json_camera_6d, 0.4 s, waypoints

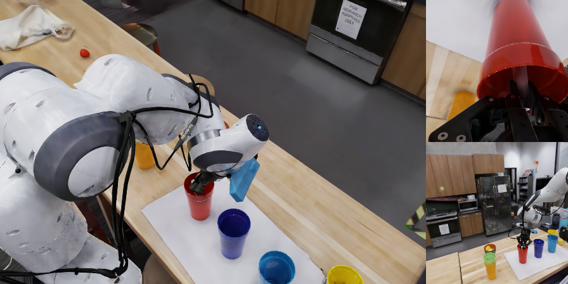R -54 127 1027, -45 47 76, -42 64 -64, 16. Camera 972, 0 -69 -72
{"arm": {"position": [-0.054, 0.127, 1.027], "rotation": [0.790, 0.607, 0.093, -0.419, 0.643, -0.641], "gripper": 0.016}}

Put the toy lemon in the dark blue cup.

{"arm": {"position": [-0.051, 0.117, 1.017], "rotation": [0.802, 0.592, 0.078, -0.420, 0.651, -0.633], "gripper": 0.034}}
